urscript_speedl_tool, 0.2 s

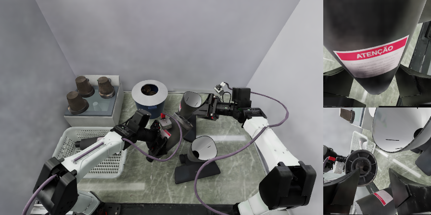R 182 592 443, -80 39 45, 55 77 31, 64. L 20 699 331, 79 61 13, 35 -26 -90, 82. Camera 867, 2 78 63, 100 -2 0

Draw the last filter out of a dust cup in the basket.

speedl(in_tool([0.000, 0.000, 0.000, 0.00, 0.00, 0.00]), a=5) # right
rq_move(67) # right
speedl(in_tool([-0.001, 0.001, -0.002, 0.00, 0.00, 0.00]), a=5) # left
rq_move(135) # left
